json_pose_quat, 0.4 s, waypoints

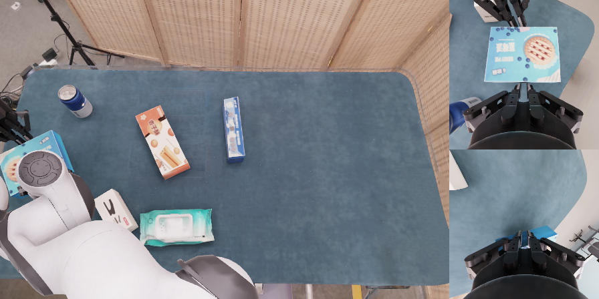R 381 510 80, 5 50 -86, -57 72 39, 14. L 506 626 86, -27 -22 -94, -62 79 0, 14. Camera 262 -13 864, 35 5 -94, 13 -99 0
{"right": {"position": [0.381, 0.510, 0.080], "rotation": [0.099, -0.283, 0.923, 0.240], "gripper": 0.014}, "left": {"position": [0.506, 0.626, 0.086], "rotation": [0.166, 0.322, -0.930, 0.058], "gripper": 0.014}}

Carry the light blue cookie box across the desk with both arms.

{"right": {"position": [0.395, 0.471, 0.104], "rotation": [0.117, -0.282, 0.920, 0.244]}, "left": {"position": [0.492, 0.572, 0.098], "rotation": [0.189, 0.326, -0.924, 0.069]}}
